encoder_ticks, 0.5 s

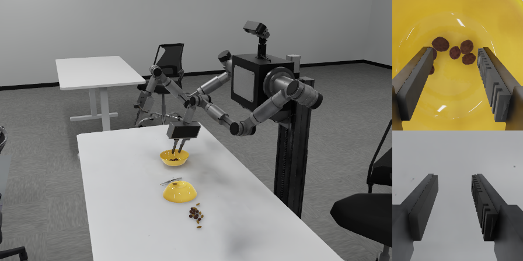R joints 145 -76 -89 -82 12 113 -3, 547 -388 153, 42 0 -91, -1 -100 0, 24. L joints -119 -128 155 -60 -5 85 7, 392 -139 62, 22 -28 -93, -96 -21 -17, 32. Camera 940 1680 869, -32 -88 -34, -94 34 0
3701,1186,1040,1120,2188,3331,2011,24,689,594,3807,1367,1986,3016,2125,32

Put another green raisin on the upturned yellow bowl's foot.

3701,1186,1040,1120,2188,3331,2011,25,683,596,3796,1312,1987,3069,2132,36
